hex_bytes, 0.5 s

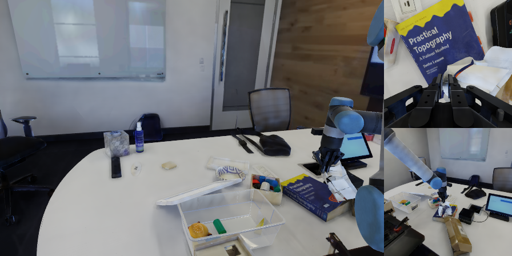R 580 486 885, 0 100 0, 100 0 8, 9. Camera 661, 1 34 94, 100 -4 0

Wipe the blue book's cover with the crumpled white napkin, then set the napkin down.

7076A28528037EB69BFFD
